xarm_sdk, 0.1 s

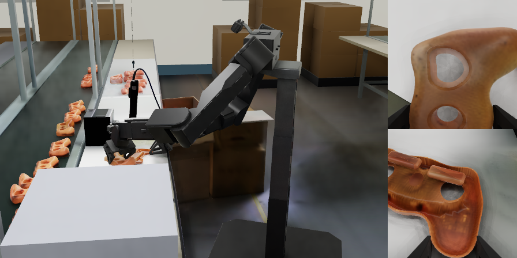R 563 84 14, 79 22 -58, 28 -96 1, 36. L 633 288 50, 35 -24 -91, -61 -79 -2, 67. Base. Camera -128 1826 797, 26 -90 -34, -96 -27 0
right.set_servo_cartesian([563.2, 83.7, 13.5, 178.7, -54.7, 17.4])
right.set_gripper_position(302)
left.set_servo_cartesian([633.5, 288.5, 49.9, -178.7, -25.1, -38.2])
left.set_gripper_position(572)
base.move(0.0, 0.0, 0.0)

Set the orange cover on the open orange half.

right.set_servo_cartesian([563.2, 83.7, 13.5, 178.6, -54.7, 17.5])
right.set_gripper_position(285)
left.set_servo_cartesian([634.1, 268.3, 49.5, -179.7, -25.5, -45.3])
left.set_gripper_position(523)
